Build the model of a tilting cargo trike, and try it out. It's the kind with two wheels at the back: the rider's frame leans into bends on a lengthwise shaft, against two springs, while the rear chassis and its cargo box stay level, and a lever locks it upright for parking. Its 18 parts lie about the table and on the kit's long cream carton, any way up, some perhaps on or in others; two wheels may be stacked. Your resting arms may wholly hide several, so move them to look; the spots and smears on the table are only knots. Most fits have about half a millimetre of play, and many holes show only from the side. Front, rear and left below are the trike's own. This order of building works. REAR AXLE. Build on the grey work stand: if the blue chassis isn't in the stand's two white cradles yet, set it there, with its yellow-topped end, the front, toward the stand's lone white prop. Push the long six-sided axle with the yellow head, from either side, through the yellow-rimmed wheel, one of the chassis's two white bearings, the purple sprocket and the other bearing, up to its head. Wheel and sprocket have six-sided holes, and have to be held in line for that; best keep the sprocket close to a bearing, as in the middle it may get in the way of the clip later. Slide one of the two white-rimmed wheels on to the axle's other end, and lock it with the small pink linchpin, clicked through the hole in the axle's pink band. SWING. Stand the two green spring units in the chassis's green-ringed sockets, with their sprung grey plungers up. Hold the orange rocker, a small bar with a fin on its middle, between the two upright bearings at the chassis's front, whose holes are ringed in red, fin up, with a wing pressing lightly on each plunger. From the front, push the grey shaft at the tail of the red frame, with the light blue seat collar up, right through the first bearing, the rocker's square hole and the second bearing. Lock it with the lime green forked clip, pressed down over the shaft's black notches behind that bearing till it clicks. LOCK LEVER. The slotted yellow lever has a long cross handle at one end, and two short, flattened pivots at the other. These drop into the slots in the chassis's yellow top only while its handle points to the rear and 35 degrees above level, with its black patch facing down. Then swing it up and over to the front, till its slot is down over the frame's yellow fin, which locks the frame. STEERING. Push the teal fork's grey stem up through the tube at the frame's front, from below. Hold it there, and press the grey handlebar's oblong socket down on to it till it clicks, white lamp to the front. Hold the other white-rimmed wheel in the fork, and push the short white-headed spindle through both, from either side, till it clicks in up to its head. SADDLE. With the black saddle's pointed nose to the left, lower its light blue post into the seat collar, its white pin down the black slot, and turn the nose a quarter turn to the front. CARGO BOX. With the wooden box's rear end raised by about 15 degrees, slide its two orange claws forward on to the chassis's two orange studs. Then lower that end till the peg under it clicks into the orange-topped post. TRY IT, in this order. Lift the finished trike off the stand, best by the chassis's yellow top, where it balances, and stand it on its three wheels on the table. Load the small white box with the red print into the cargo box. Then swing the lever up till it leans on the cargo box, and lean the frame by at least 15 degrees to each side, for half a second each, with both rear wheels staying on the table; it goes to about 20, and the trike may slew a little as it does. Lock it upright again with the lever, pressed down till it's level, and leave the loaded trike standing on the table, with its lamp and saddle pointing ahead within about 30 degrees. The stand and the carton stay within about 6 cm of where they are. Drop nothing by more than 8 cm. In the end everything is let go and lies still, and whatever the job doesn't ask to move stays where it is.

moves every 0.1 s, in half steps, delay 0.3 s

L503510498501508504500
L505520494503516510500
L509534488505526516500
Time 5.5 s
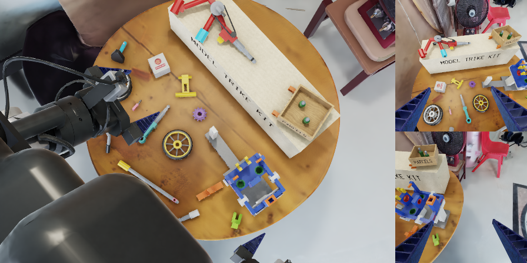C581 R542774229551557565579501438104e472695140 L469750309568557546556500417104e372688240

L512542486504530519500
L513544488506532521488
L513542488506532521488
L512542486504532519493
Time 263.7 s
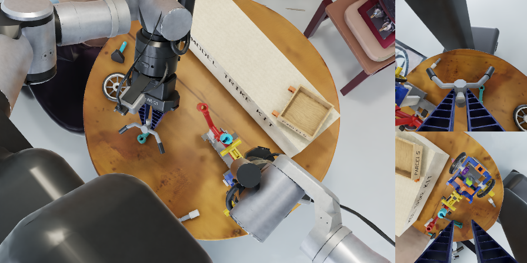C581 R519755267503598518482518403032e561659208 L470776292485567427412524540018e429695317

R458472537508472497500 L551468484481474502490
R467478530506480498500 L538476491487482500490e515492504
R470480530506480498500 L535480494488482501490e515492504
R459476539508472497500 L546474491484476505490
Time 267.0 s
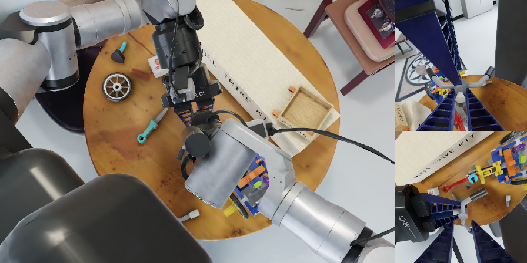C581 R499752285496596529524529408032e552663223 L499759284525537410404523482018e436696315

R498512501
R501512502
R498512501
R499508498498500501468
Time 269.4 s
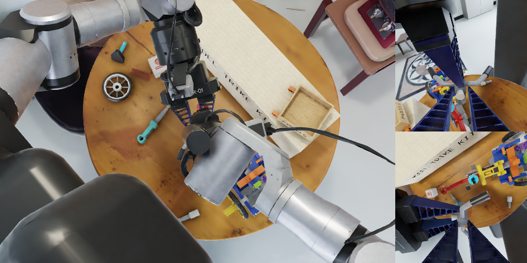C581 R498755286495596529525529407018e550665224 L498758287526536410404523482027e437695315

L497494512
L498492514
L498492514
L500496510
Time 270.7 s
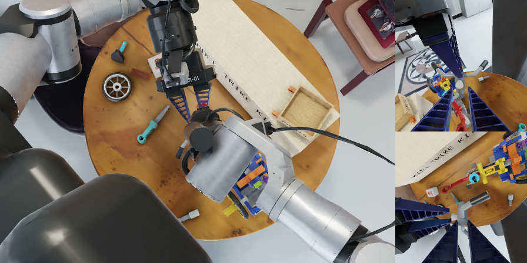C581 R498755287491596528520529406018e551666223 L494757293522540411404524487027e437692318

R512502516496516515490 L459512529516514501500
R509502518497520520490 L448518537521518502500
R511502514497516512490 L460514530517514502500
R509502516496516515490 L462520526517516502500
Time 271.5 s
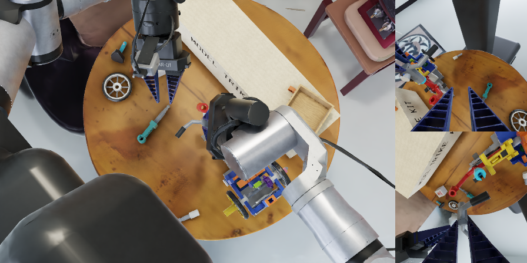C581 R500755294475593527490526404018e552670219 L477764306502562422404522515027e431687323

R505522524496520518490 L476568501524522502500
R502518516497514512490 L490550493516516501500
R503508508499506506490 L493550488513514500500
L496564488516516501500
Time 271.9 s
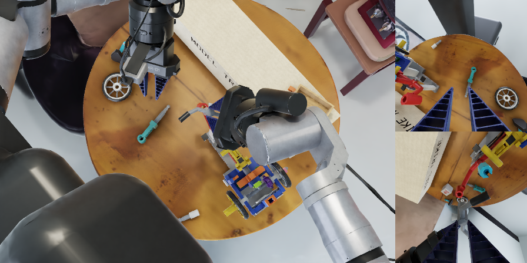C581 R502756299465589530471520407018e551674218 L469775310490576436408517535027e429686324

L494564482514516502500
L495564486516516501500
L494566489518516501500
L495562484514514502500
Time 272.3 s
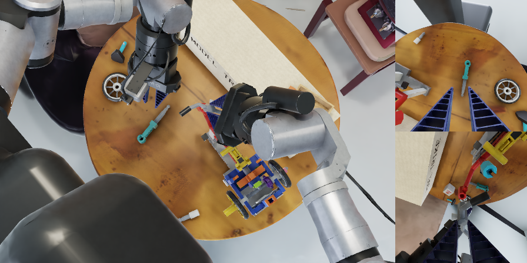C581 R503758301463588531466518408018e549677218 L468788308482583448413511548027e432690321

L494538489508508501500
L494530495507506502500
L495532494508506501500
L497532490506506501500
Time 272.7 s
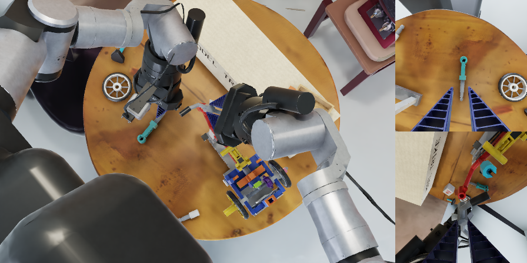C581 R503758301463588531466518408018e549677218 L468800306477588459418505557027e435694316

L495526494503504500500
L495522496503502500500
L494518499506502501500
L495514496
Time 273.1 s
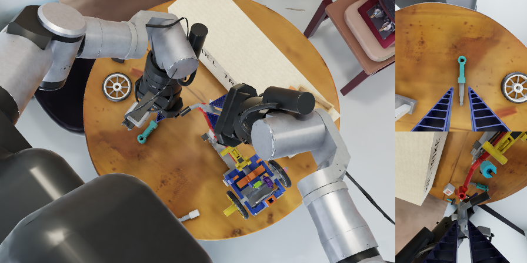C581 R503758301463588531466518408018e549677218 L468805305475590463420503560027e437696314

L498512494500504500500
L498512497500504500500
L497512500503502500500
L499512498
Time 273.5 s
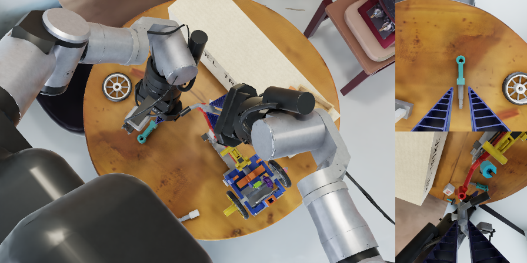C581 R503758301463588531466518408018e549677218 L467809304475590465421502562027e438698312

L499508496
L497504500
hold
hold
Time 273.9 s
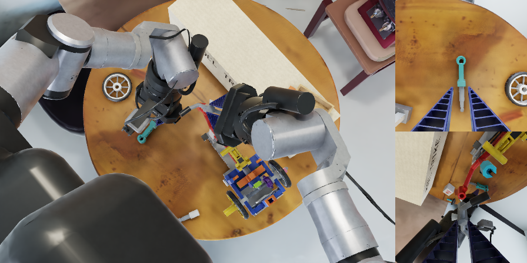C581 R503758301463588531466518408018e549677218 L467810304474591467422501562027e439698311

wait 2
L494516495503500500491
L490528490503500500490
L488530487500500500494
L491524494
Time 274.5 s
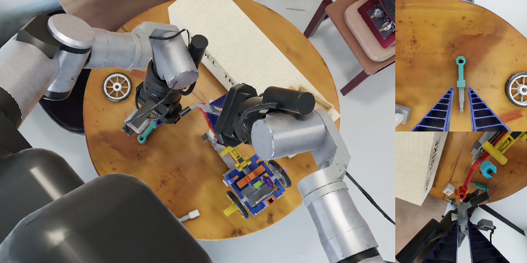C581 R503758301463588531466518408018e549677218 L467811304474591467422501562025e440699310

L494518495
L496512495
L498510497
L498510497
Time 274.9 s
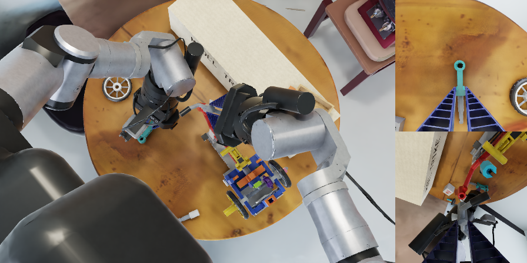C581 R503758301463588531466518408018e549677218 L465817302474591468422500563018e441701306

L499510496
L498510497
L498508497
L499506498
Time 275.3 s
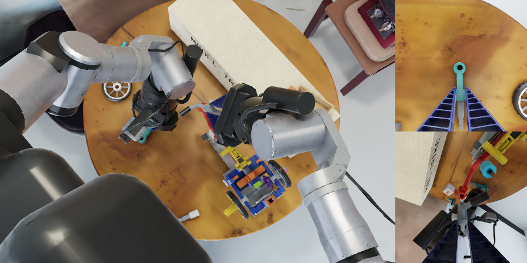C581 R503758301463588531466518408018e549677218 L464819301474591468422500563018e443702304

L500504497500500500482
L502502499500500500482
L503500500500500500491
L503500500500500500491
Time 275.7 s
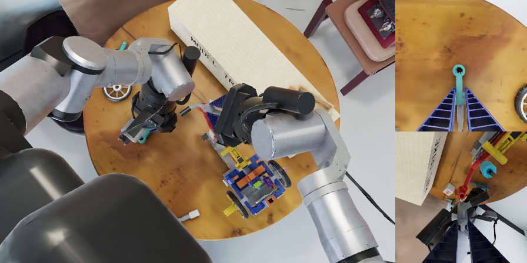C581 R503758301463588531466518408018e549677218 L464820301474591468422500563014e444703303

L501500502500500500491
hold
hold
hold
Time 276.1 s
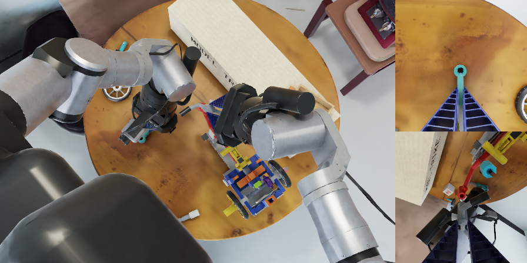C581 R503758301463588531466518408018e549677218 L464821300474591468422500563010e444703303

hold
L501478504502502496491
L500456507502504493491
L500460513504516485491
L503476518508524477491
L498486524511526474491
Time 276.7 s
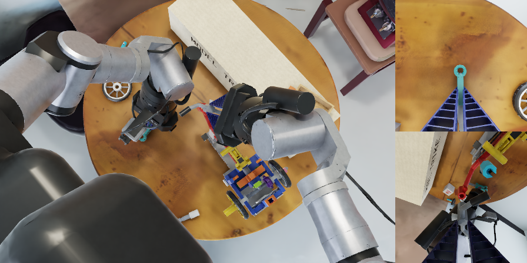C581 R503758301463588531466518408018e549677218 L464816303476592470422500563010e438701307

L497490522508526474491
L497492522508524474491
L496494528511524474491
L498494524511524474491
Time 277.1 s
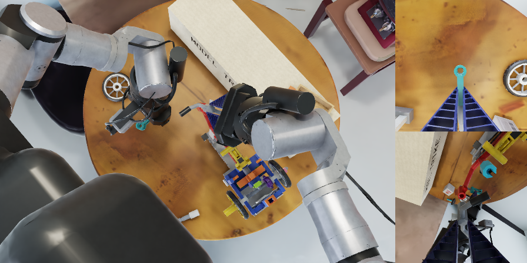C581 R503758301463588531466518408018e549677218 L465813308489597479436509576010e425696316

L498496524508524474491
L500496520508524474491
L503496520511522474491e456494495
L505496514511522474491e461498492
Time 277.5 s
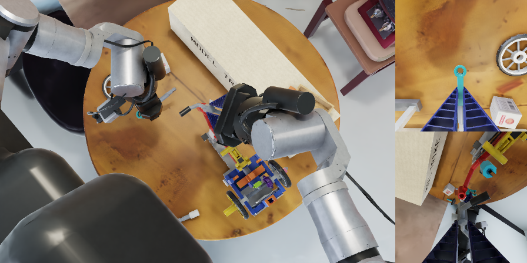C581 R503758301463588531466518408018e549677218 L465812314504599487451513586010e416693319

L509496516509522476491
L514496512509522476491
L514498512511522474491
L514500505511522474491
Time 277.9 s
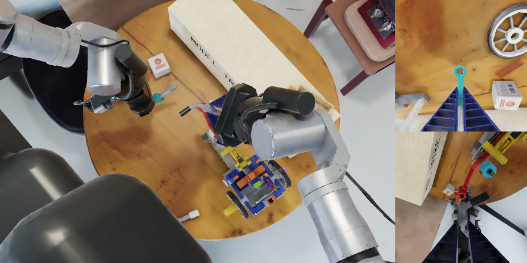C581 R503758301463588531466518408018e549677218 L467811318522597493469514594010e408691318

L516498505510522477491
L523498500510522477491
L528496501512524476491
L530498493512526476491
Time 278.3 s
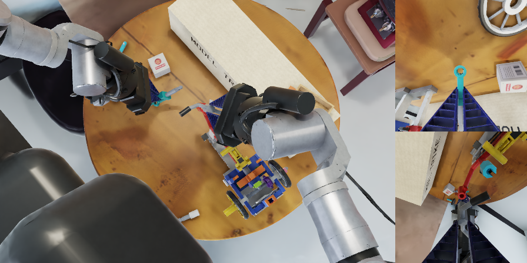C581 R503758301463588531466518408018e549677218 L473810319541591494491510599010e408690319

L533498490512526476491
L533500490511524474491
L536498491511524474491
L533498490510522477491
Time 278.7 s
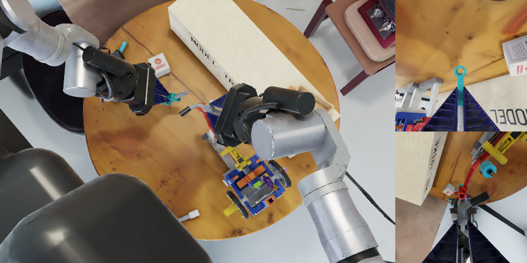C581 R503758301463588531466518408018e549677218 L480809318557582493510502600010e415691320

L528498494510518480491
L519500496508514484491
L513500498506510491491
L510498497505508494491
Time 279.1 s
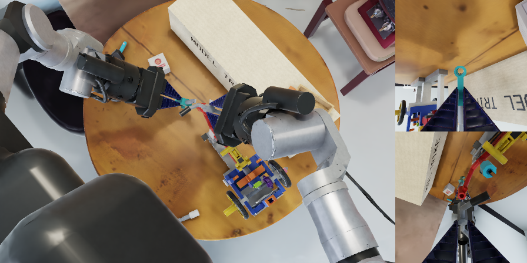C581 R503758301463588531466518408018e549677218 L487808316569572489523493597010e420696316

L510496497504506492491e495514484
L509498496502506493491e494516482
L508498501501502494491
L510496500502504493491
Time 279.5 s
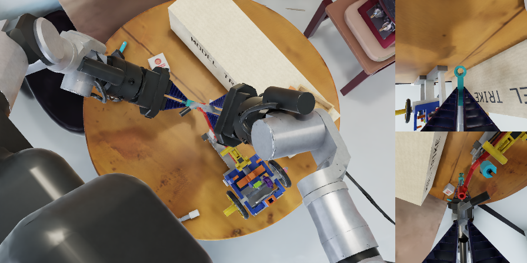C581 R503758301463588531466518408018e549677218 L490807314574566485531486594010e422700312

L509496498504506495491
hold
hold
hold
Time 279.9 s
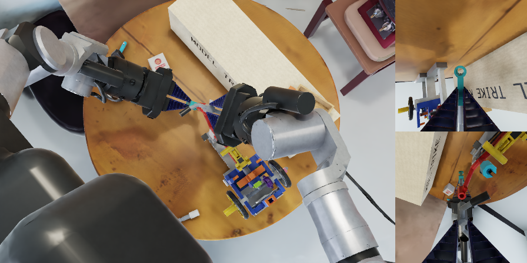C581 R503758301463588531466518408018e549677218 L492806314576563484533483593010e423702310

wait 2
L500496497
L501490494
L503482498
L505476496
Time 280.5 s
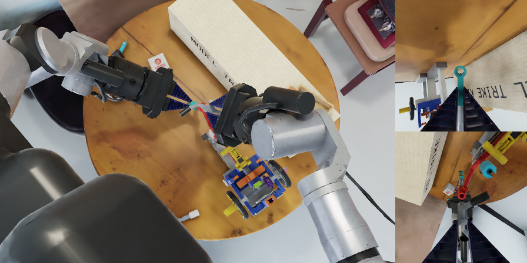C581 R503758301463588531466518408018e549677218 L493806313576563484535483592010e422702310

L506472495
L508472494
L510474493
L508474494
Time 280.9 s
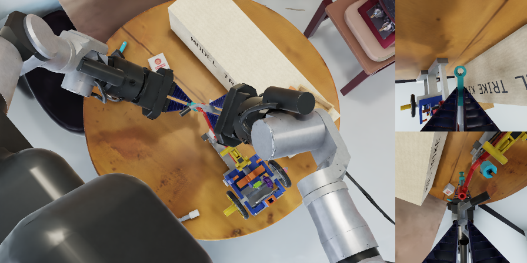C581 R503758301463588531466518408018e549677218 L493803313576563484534482592010e420698314

L505472494
L508472494
L507472492
L505474494
